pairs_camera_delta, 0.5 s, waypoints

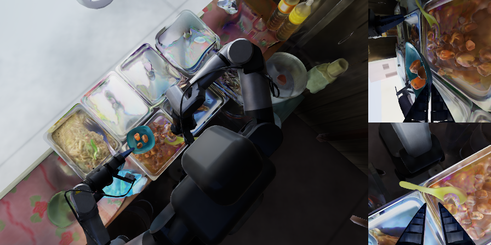R -1 57 906, 6 50 87, -94 32 -12, 21. L -258 135 868, 56 -51 65, -37 54 75, 3. Camera 1049, 0 -17 -98

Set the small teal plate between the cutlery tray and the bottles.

R: position x=-37 y=-20 z=-17 rotation rx=-4.2 ry=+12.6 rz=+48.3 grip=+1 | L: position x=+0 y=+0 z=+0 rotation rx=+0.0 ry=+0.1 rz=+0.1 grip=-3
